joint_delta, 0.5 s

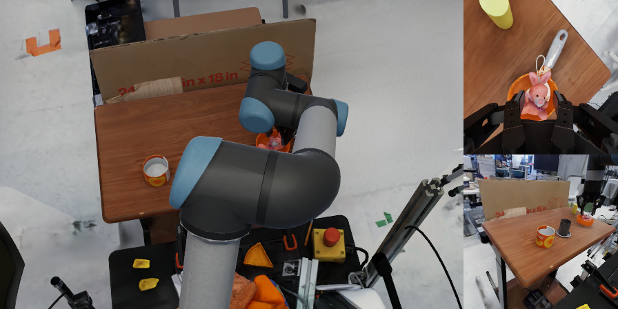R joints -200 -55 93 -124 -99 26, 626 -131 62, -12 -12 -99, -71 -68 17, 42. Camera -124 81 1364, 48 -6 -88, -13 -99 0

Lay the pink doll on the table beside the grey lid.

R500506502492500499499
